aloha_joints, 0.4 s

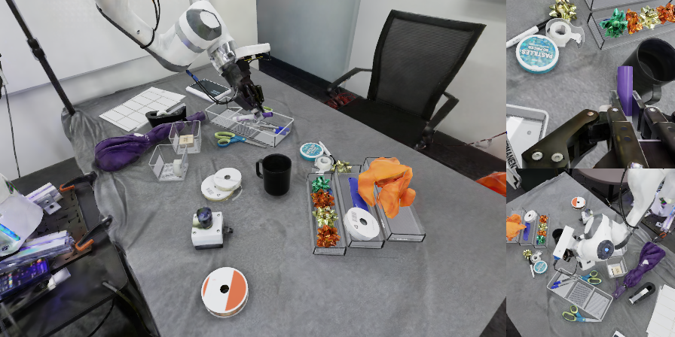R joints 10 36 -12 -98 -48 130 -86, 690 -136 175, 11 -67 -73, -88 -40 23, 15. Camera 269 -715 621, 40 62 -68, 81 -58 -5
[0.181, 0.632, -0.215, -1.716, -0.844, 2.276, -1.506, 0.17]

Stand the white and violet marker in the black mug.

[0.279, 0.624, -0.362, -1.798, -1.103, 2.281, -1.197, 0.00]
